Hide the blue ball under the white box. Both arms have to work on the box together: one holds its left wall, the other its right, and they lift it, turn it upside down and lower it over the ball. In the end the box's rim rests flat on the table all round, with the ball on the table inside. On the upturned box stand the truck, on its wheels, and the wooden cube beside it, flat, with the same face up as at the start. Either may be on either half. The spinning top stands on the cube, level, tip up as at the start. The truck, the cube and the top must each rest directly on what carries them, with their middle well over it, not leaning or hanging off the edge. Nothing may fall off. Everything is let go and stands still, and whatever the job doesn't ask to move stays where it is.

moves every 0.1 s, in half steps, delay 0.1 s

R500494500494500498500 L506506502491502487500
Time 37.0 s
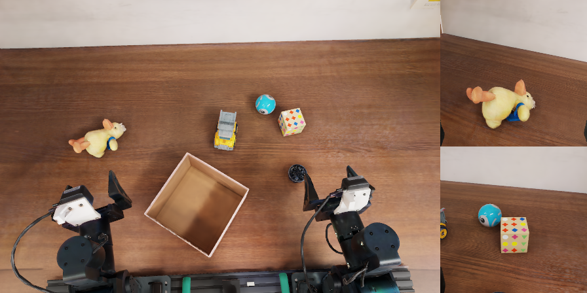C568 R559657296485517597599495516093 L428654294469516594594492533093

R500488500488500499500 L512510503482504473500
R500478502484500497500 L518504505477504461500
R498454506490500497500 L522484507483504457500
R499450510492500497500 L524482506485502455500
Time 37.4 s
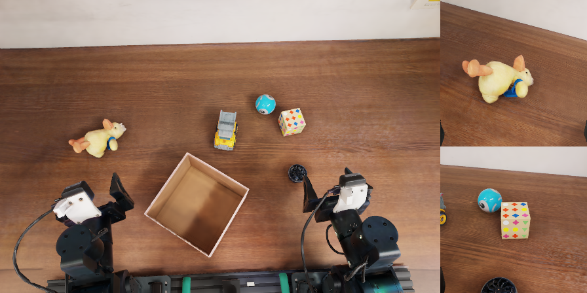C568 R559659296485527595599496517093 L429660293472533590593486534093

R499456510490500497500 L527486508485502453500
R501458512488500497500 L525486508485500453500
R499456514490500497500 L527484510485498453500
R499454518490500497500 L523484511483494453500
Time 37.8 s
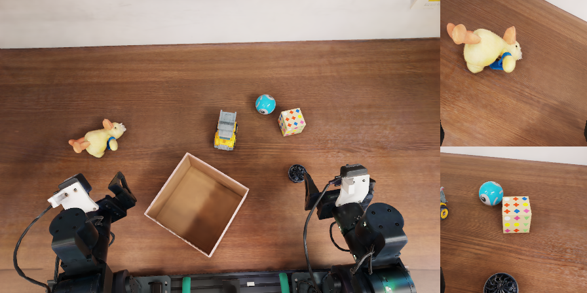C568 R559656297485537592598496517093 L433662293481551584588471538093

R499456520490500497500 L523484511483492453500
R497458522490500495500 L523484511483488455500
R498460524490500495500 L521482511483486455500
R498462526490500495500 L521482513481484455500
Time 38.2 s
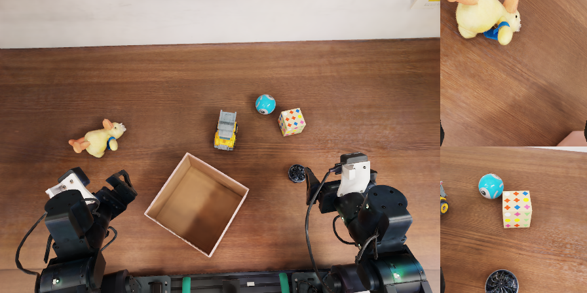C568 R558653299485547587598497518093 L436663293491567574578459547093

R500462530490500495500 L521482513481486455500
R498464532490500495500 L521484515481484457500
R498464532490500495500 L521482515481482457500
R498466534492500495500 L519482515479480459500
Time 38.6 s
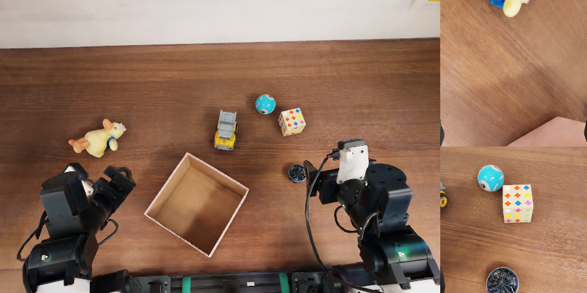C568 R558652303486557581598497519093 L439664293501579561564453560093

R496466536492500495500 L519482515479478459500
R496470538492500495500 L517482517477476461500
R496472538490500495500 L517482517477474461500
R497474540490500495500 L515482519478474463500
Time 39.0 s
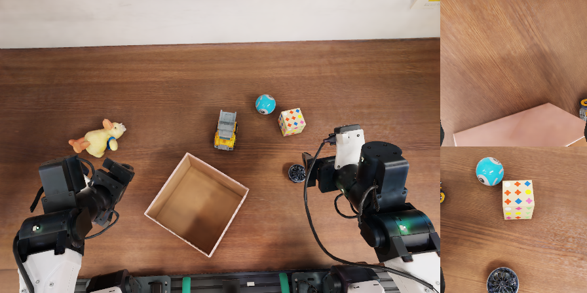C568 R557651307487565575598498519093 L442665293511588547548454575093

R497474542492498495500 L515484517476472464500
R497476542492498495500 L515482519476472466500
R495478544492498495500 L515484521476472466500
R495482546492498495500 L513484521476470467500
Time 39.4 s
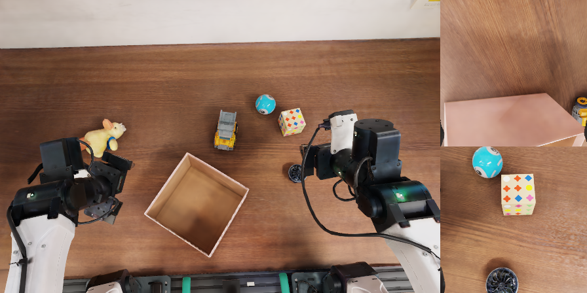C568 R557652312488574567598498520093 L445665294522592532531463588093

R495486546490498495500 L513486521474470468500
R495488544490498495500 L513486521474468468500
R495490546490498495500 L514486523472468470500
R493492549490498495500 L514486523472468470500
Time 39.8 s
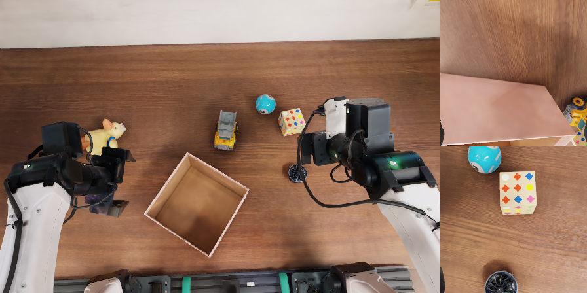C568 R556653318489580558598499520093 L447666295532593519514476596093

R493496551490498495500 L514486525470468472500
R493500549492498495500 L514488523470466472500
R493502549490498495500 L512488525468466474500
R493506547490498495500 L512488525468466474500
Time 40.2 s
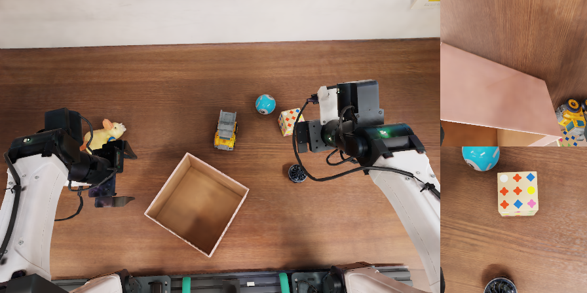C568 R555655323490585551598500520093 L449666297540591508500492600093

R493508551490498495500 L510490527468466476500
R495512548490498495500 L510490527466464476500
R493514549490498495500 L510492527464464476500
R495518546490496495500 L510492529465464478500
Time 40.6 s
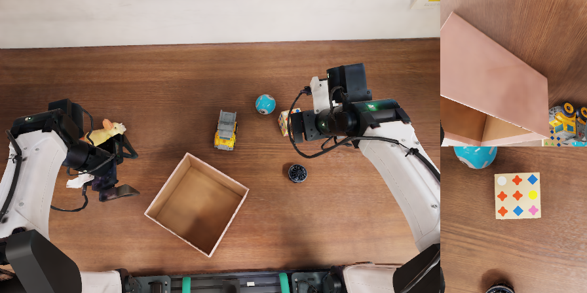C568 R554660329491591541598501521093 L450666299551586495483516597093

R495520546488496495500 L510494529465464478500
R495522544490496495500 L508494530467466480500
R495518540492498495500 L506494528469470482500
R494514534494498496500 L506494526475474486500
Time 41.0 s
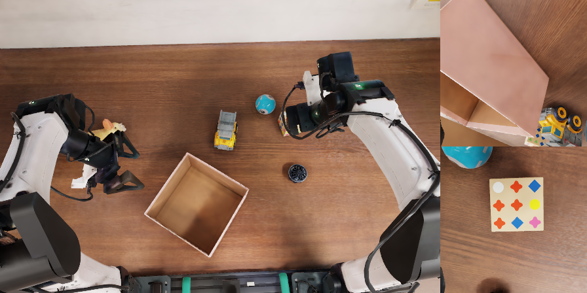C568 R554666334492595531598501521093 L452666302560579486472537589093

R496504528 L503492520485480489500
R496502526500498496500 L503492518487482491500
R496502524500498496500 L501492518485482491500
R496506526498498496500 L501496520485482491500
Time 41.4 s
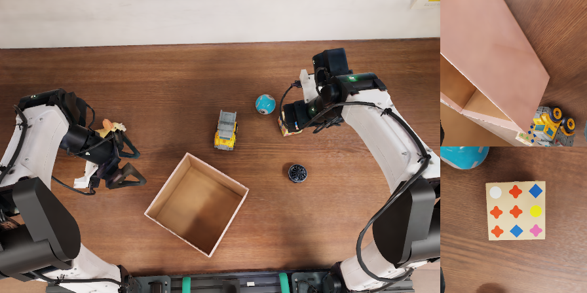C568 R554668336493596527598502521093 L452666303564575483468546583093

R496508524 L501498518485484491500
R496508524498498496500 L501496518485484491500
R498506524 L501496518486484493500
R497502522 L499496516492486495500
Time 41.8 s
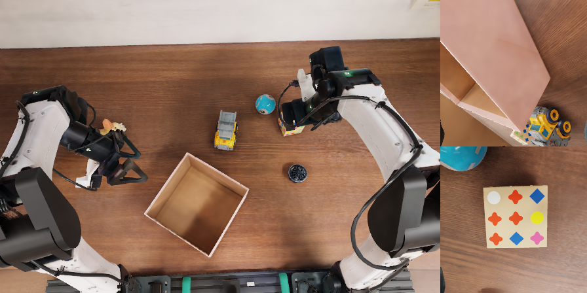C568 R553671338493597524598502521093 L453667304567572480465554577093

R497498518 L499494514494490494500
R497494518 L499494512498492496500
R497492518 L499496512498492496500
R497492518 L499496512498492496500
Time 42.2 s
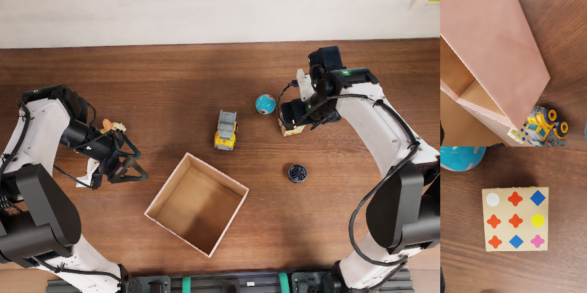C568 R553671338493597523598502521093 L453666305568571480463556574093

R499494512 L499496510500494496500
R500498506 L500498506
hold
hold
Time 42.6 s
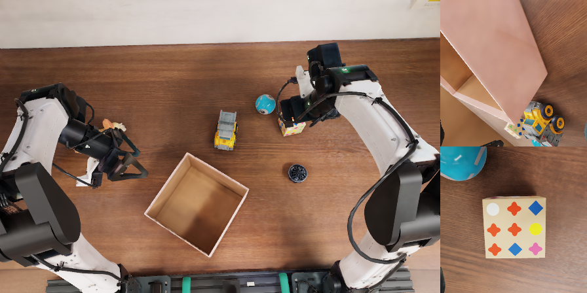C568 R553671340494597525598501522093 L453666306569570482462557573093

hold
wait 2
R496530506498498500495
R495556512498498500495
R495560512
